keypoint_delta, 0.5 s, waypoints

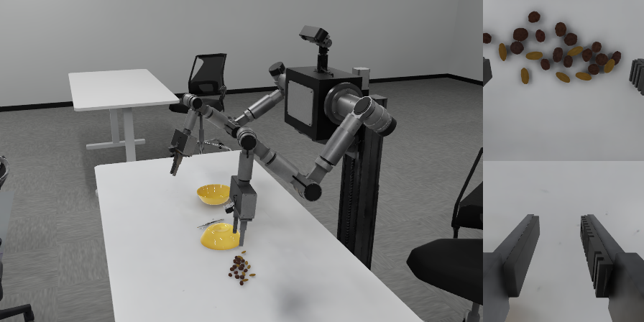R -289 753 1925, -33 92 -21, -46 4 89, 24. L -11 746 1358, -10 99 -4, -24 2 97, 80. Camera 869, 0 34 94, 100 0 0

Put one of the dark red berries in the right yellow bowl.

R464465646479498511487494524 L500500500499500504501500495
